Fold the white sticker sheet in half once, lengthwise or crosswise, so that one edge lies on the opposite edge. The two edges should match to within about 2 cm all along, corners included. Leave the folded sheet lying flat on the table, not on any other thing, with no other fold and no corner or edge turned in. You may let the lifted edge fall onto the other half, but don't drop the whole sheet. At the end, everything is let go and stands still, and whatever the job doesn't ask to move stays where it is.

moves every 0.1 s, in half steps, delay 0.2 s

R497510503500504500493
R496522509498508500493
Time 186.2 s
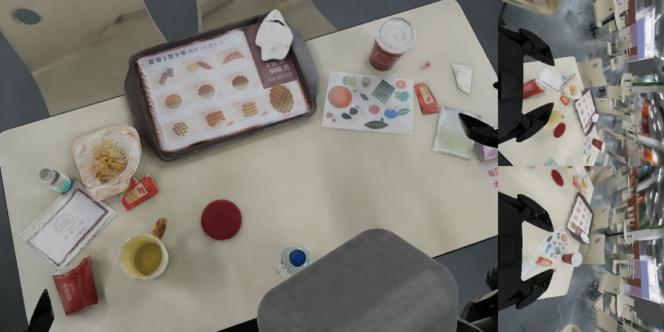C576 R601728346446558561576503565093e598721240 L399725259507557582599502490093e463709164

R491528510498510500494e504498480
R491528510498510500500e514496474
R493526503497506497500
R491524504496508499492
R492524508496510499492
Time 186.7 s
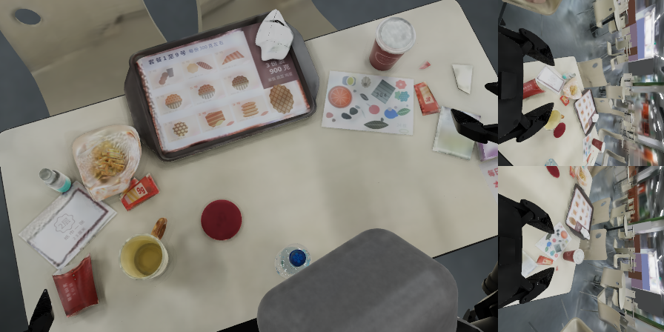C576 R600733349451559564581503559086e598721237 L399725259507557582599502490093e463709164

R490526510498510500493e510496482
R491526510498510500500e517494477
R496526501497508497500
R493522505498508500492
R492526506498510500492e503498488
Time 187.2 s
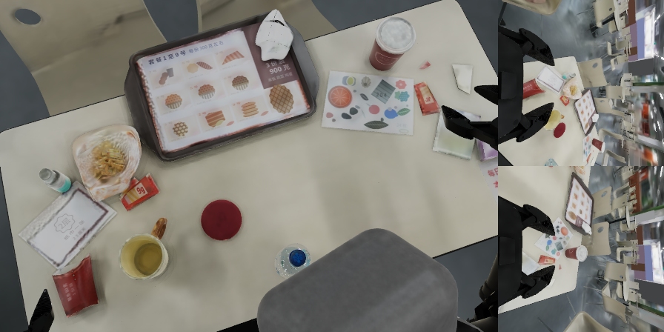C576 R599739351458561567586504551078e598720234 L399725259507557582599502490093e463709164

R492530508498510500493e511496488
R493530505496510499500
R493524505496508499500
R490524506496508499491
R494528509498510500491e508498494
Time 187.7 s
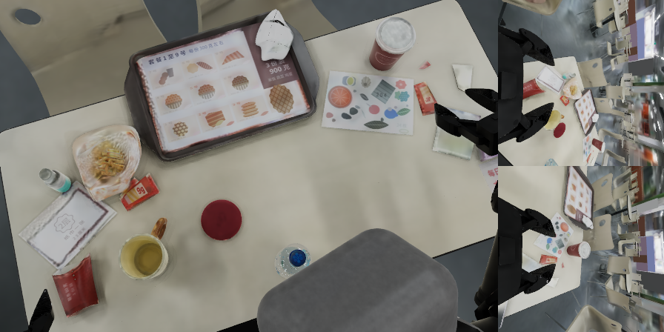C576 R598745353464562570590504543071e598720232 L399725259507557582599502490093e463709164

R492530508498512500493e510496490
R495534503494510499500
R491526502496508499500
R493524505498510500491
R492528506498510500491e503498497
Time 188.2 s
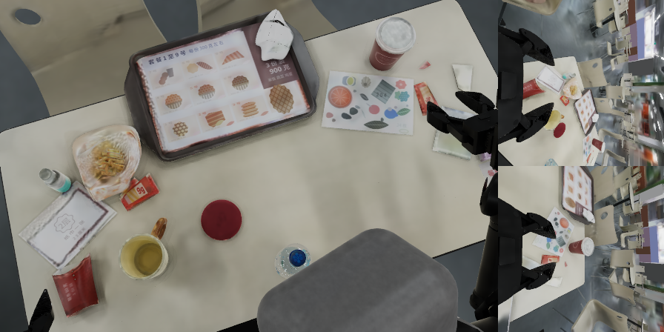C576 R597751355472564572594503534062e597720231 L399725259507557582599502490093e463709164

R492530508498512502493e509498498
R497532503496512499500
R495528503496508499500
R491526504496508499490
R495528505496512499490e500500500
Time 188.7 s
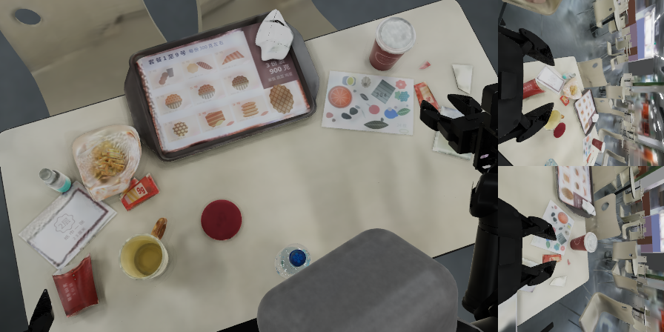C576 R596758357480565573597503524054e595721230 L399725259507557582599502490093e463709164

R490532506498512502492e502500498
R497532503496512499500
R496526501496510499500
R491524504498508500490e500500502
R495524505498510500490e506500501
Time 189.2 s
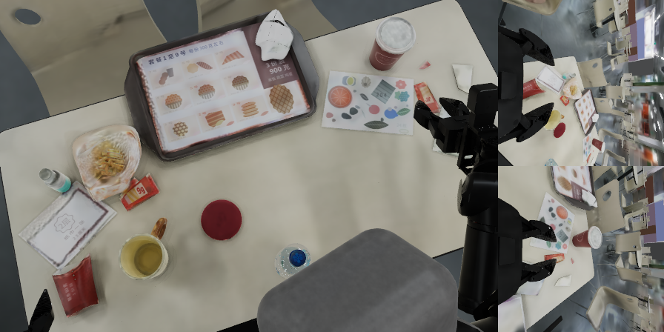C576 R596764359488567573599503514045e593721231 L399725259507557582599502490093e463709164

R498526502496510499492
R496524501496508499500
R493522503498508500500
R495520503498508500500e510498500
R495514503e524496501
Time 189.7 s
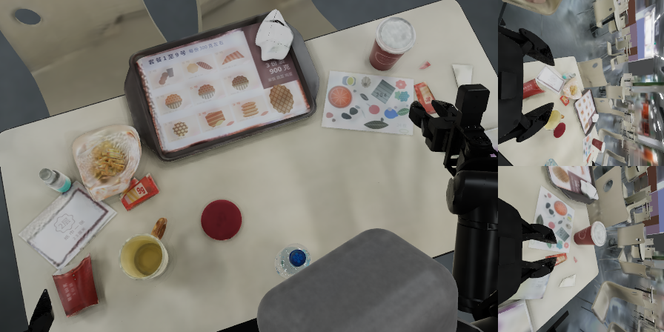C576 R595770360495568573600502505035e591722232 L399725259507557582599502490093e463709164

R502514500498504498490
R500516500498506500490
R496514499498506500492e512498501
R498510502e522496501
R500512500498502498500
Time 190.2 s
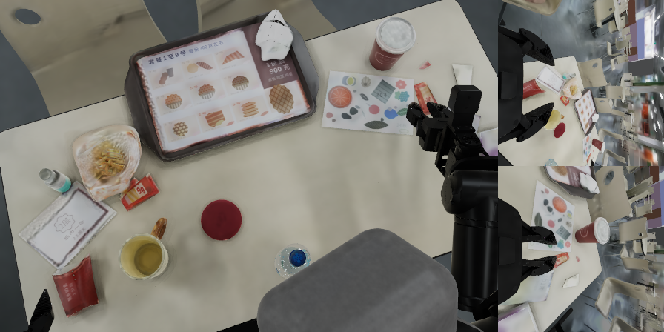C576 R594773360499569572600502500027e591722232 L399725259507557582599502490093e463709164

R498514498498504500500
R498512502e516498502
R498512502500504500500e524496503
R502512498498504498500
R497514497498504500500
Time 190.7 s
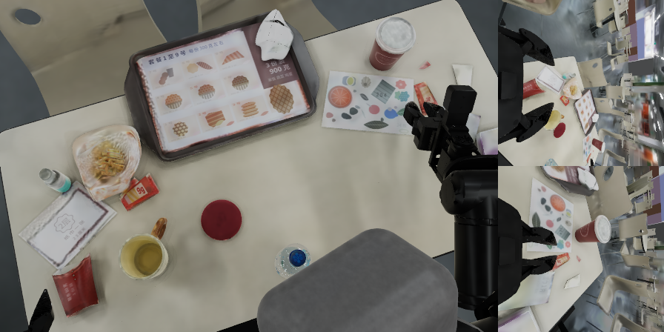C576 R594775361502569572600502496025e595721233 L399725259507557582599502490093e463709164

R498512500498504500500e517496506
R498510502498504500500e525494506
R502510500498504500500
R498512498
R498506500e512496503
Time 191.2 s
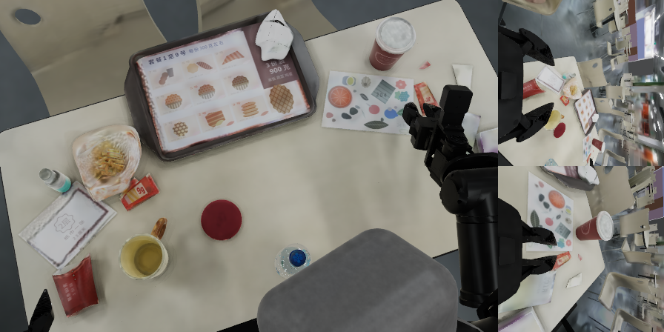C576 R594778361505570571600501492025e598720234 L399725259507557582599502490093e463709164

Re514496503
hold
R500504498
hold
hold
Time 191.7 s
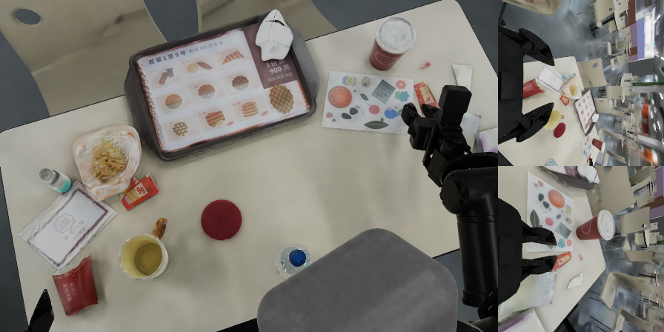C576 R594778361505570571600501491025e600720234 L399725259507557582599502490093e463709164

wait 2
R498506500
R498510500
R498512498
R500512498e528492502
R498510498e534490502
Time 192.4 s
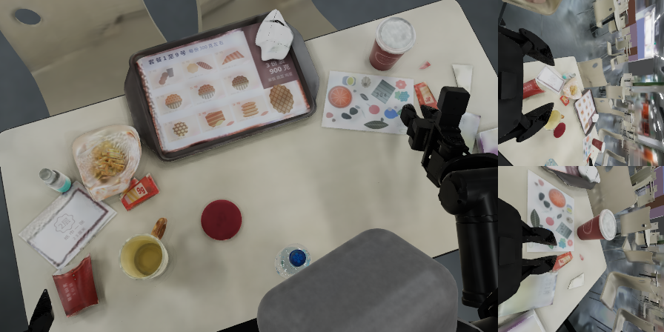C576 R594780361505570571600501491025e600720234 L399725259507557582599502490093e463709164

R503512495
R497512495
R498510498
R500510498e521492505
R500510500e525492506
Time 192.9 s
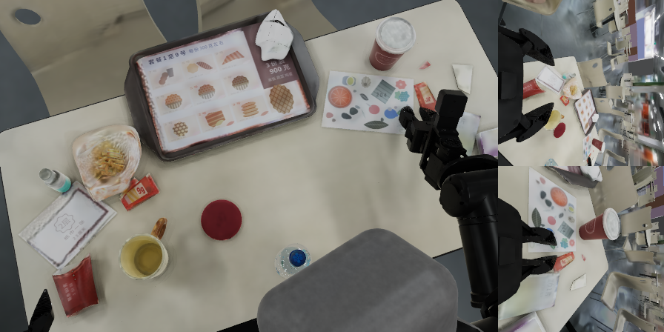C576 R594782360505571571600501491025e604719234 L399725259507557582599502490093e463709164

R502512498
R498510498
R500508500
R500506500
R500504500500500500476e515494505
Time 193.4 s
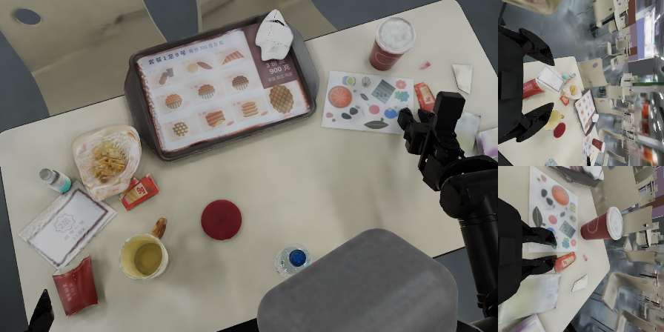C576 R594785360505571571600501491025e607718235 L399725259507557582599502490093e463709164

R500500502500500500476e515494505
R502502498498500498484
R498502498500500500493
R498500500500500500493
R500500500500500500493
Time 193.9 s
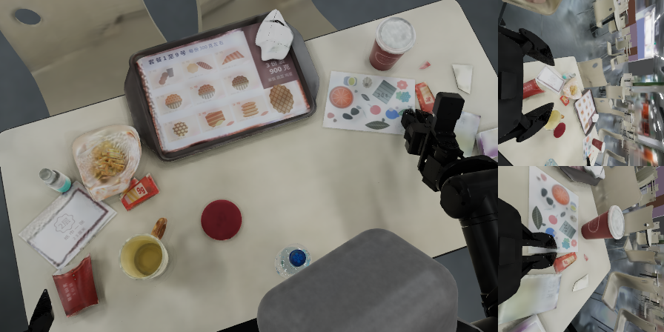C576 R594785360506571571600501491009e609717235 L399725259507557582599502490093e463709164

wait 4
R500490500
R498482500
R500472500
R502468500
R504466501501500496493
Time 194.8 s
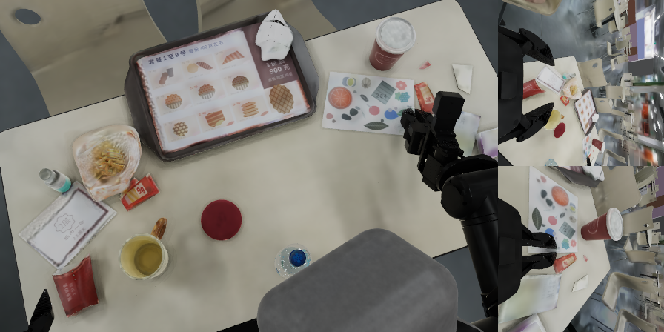C576 R593783360505571570600501491009e609717235 L399725259507557582599502490093e463709164

R504468501e516494502
R500468500501500494493e516494504
R498470498500500492493
R491470496498498491493
R492468500500500492493
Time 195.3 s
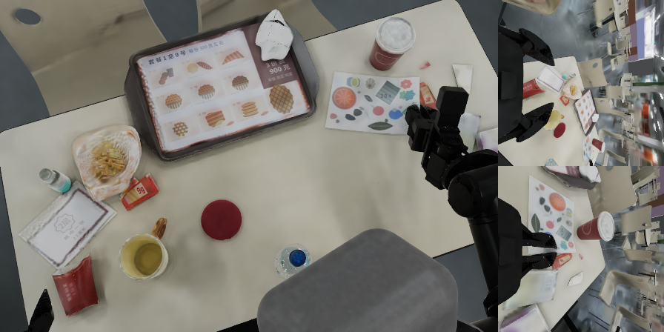C576 R594776359508571570600497491009e611716235 L399725259507557582599502490093e463709164

R487468503502500492493
R484470500500500492493
R480470499500498492493
R481470504502498492493
R479476503500500492493
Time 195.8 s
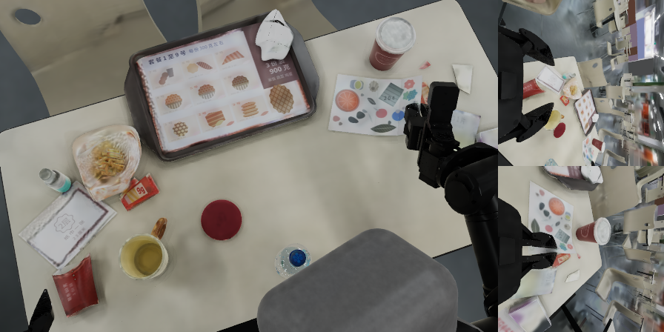C576 R592770358514571569599489491009e609717237 L399725259507557582599502490093e463709164

R474478504500500492493e493502521
R472476506502498492493e495502523
R476478505500498492493
R474482506500500492493
R469484509501500494493
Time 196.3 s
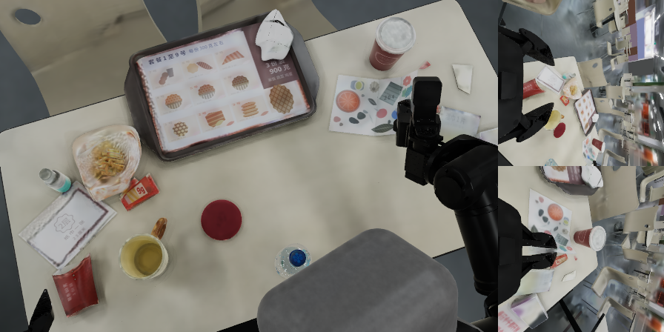C576 R587765358520570568598481491009e607718241 L399725259507557582599502490093e463709164

R468486507499500494493
R472488504499500494493e488502524
R470490506499498494493e492500525
R474494506500498492493
R470494507500500492493
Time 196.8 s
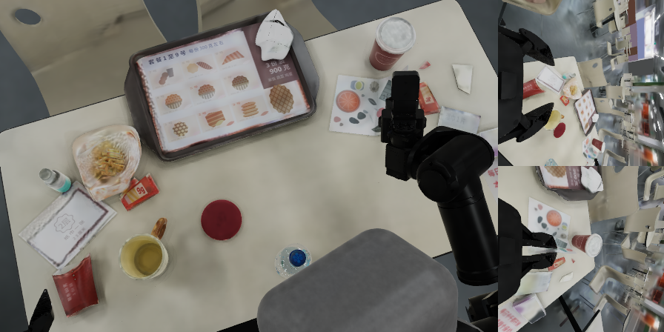C576 R580761359524569568596475491009e601719246 L399725259507557582599502490093e463709164

R470496506498500491493
R470498506498500491493e488498526
R470500506500500492493e494496527
R470502506500498492493
R470500506500498492493
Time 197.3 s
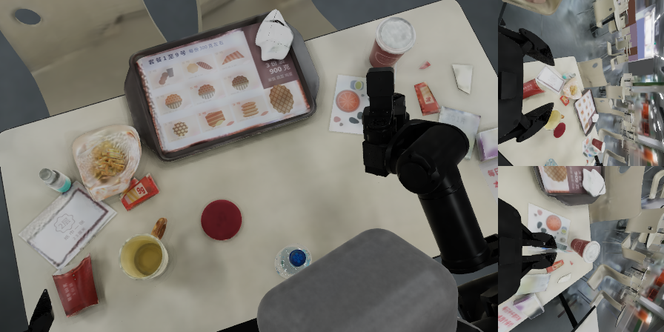C576 R573760360530568567594467491009e597720252 L399725259507557582599502490093e463709164

R472502506500500492493
R470506506499500494493
R470508506497500493493
R472506504498500491493
R472508504500500492493e483496521
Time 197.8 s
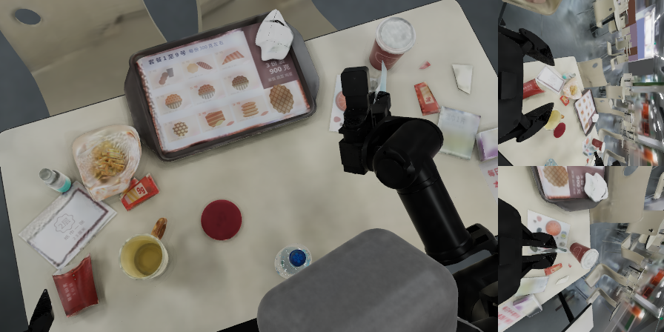C576 R566761361535566567591460492009e592720256 L399725259507557582599502490093e463709164

R472512504500500492493e485496519
R472514504498498491493
R474512504500500492493
R483506504
R487508503499500496493
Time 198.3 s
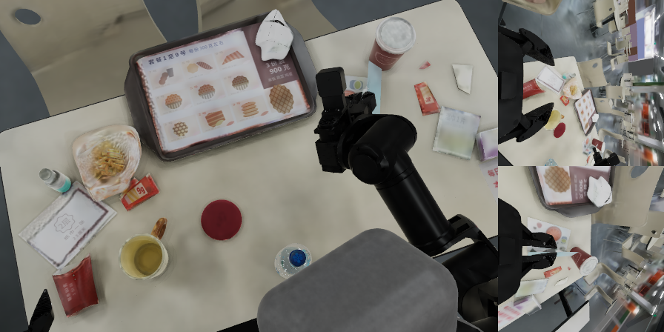C576 R560764362540564566588453492009e586720260 L399725259507557582599502490093e463709164

R489510504499500494493
R483512502
R485512503499500496493
R487510503499500496493
R487508503499500496493
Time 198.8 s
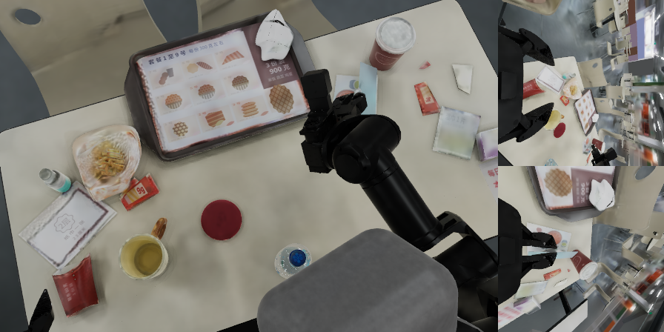C576 R556767362542563566586449493009e583719262 L399725259507557582599502490093e463709164

R491506502
R491506502501500496493
R493506503
R492506500
R495506503500500498493
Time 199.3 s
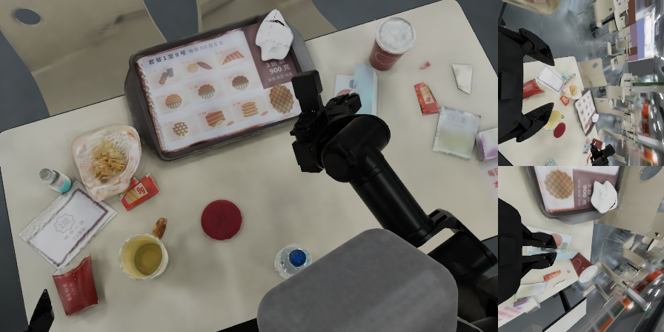C576 R554769363544561565584446493009e580719264 L399725259507557582599502490093e463709164

R493508503
R491508502499500496493
R491506502
R493504503e501496513
R496506501500500498493e504496511
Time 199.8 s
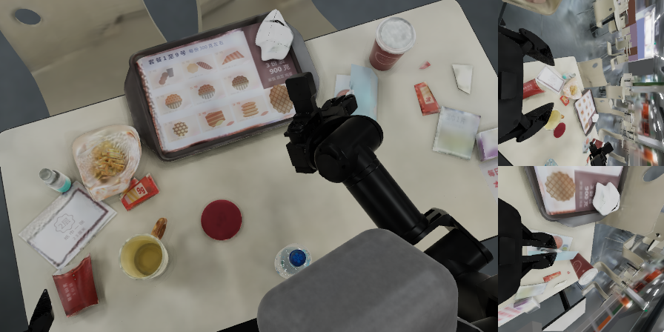C576 R553771363546561565583444493009e578718265 L399725259507557582599502490093e463709164

R497506503
R495506503501500496493
R495506503
R496504501
hold
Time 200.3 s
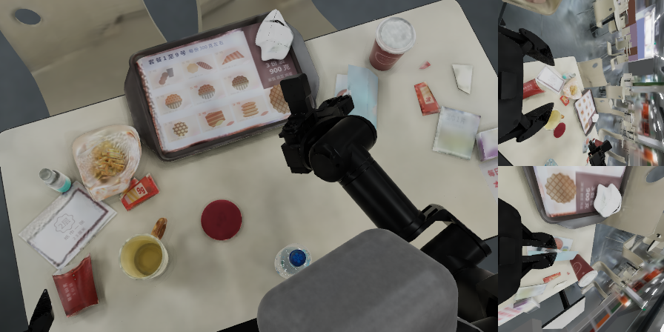C576 R551773363547560565582443493009e577718266 L399725259507557582599502490093e463709164

hold
hold
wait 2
R498498500500500500529
R500498500500500498529
R503488497500500500538
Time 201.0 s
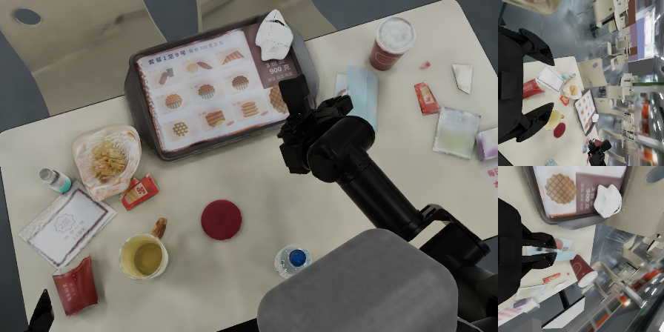C576 R551773363547559565582442493011e577718266 L399725259507557582599502490093e463709164

R504480493500500502523
R504474493501500504522
R508476492501500504514
R511476488500500508518
R511474488502502511513
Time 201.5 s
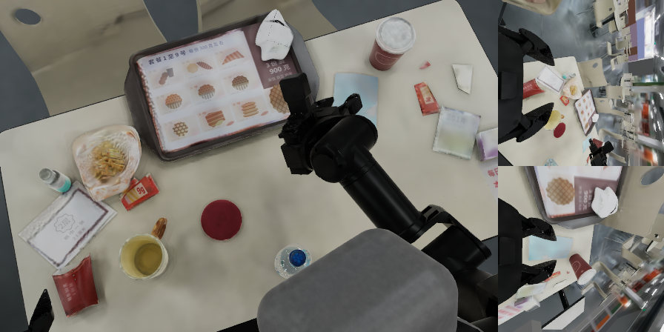C576 R551769362546560566583444494054e578718265 L399725259507557582599502490093e463709164

R513474489502502511517
R511476486501500513512
R514476485503500515516
R512478484503500515511
R512480484502500517514
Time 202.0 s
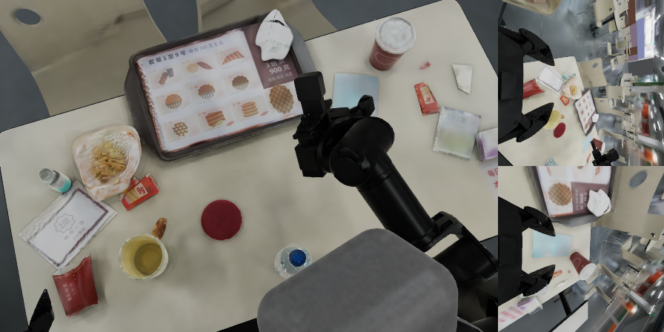C576 R552763359539564566588453493077e582720261 L399725259507557582599502490093e463709164

R512480484502500519510
R514478483504502519507
R512478482503502521500
R512480482503500521500
R516480483503500521500
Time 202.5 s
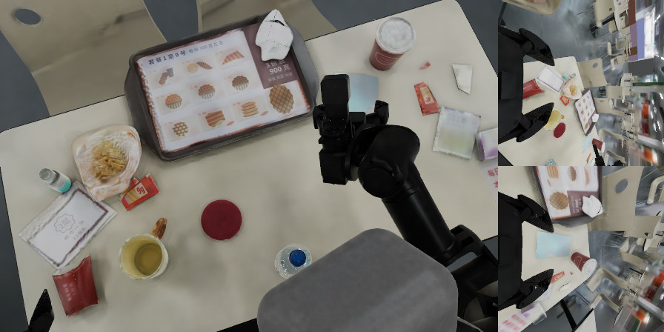C576 R554757355528568568595469492093e588721254 L399725259507557582599502490093e463709164

R513488489501500513500
R509496496
hold
hold
hold
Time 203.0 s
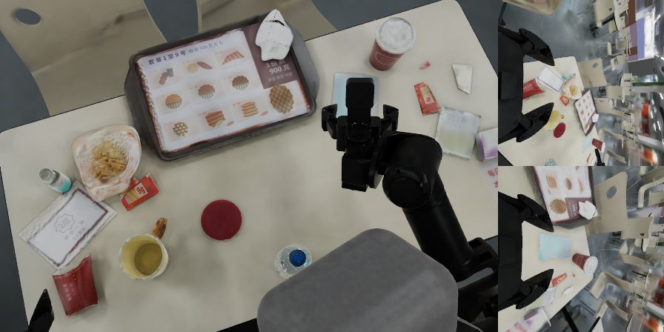C576 R556754353520570569598480492093e593721249 L399725259507557582599502490093e463709164

hold
hold
hold
hold
hold
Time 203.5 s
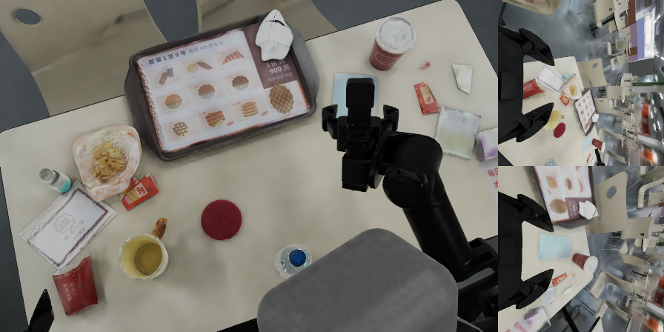C576 R556754353520570569598480492093e593721249 L399725259507557582599502490093e463709164

hold
hold
hold
hold
hold
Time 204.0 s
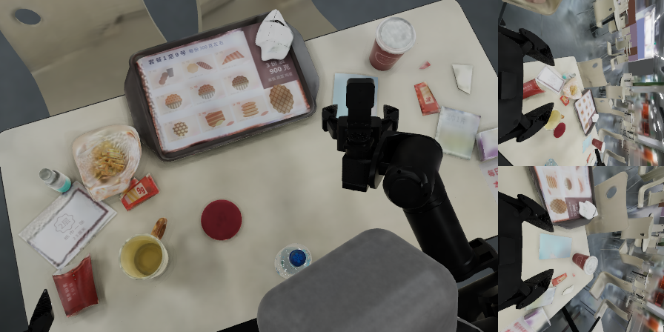C576 R556754353520570569598480492093e593721249 L399725259507557582599502490093e463709164

done
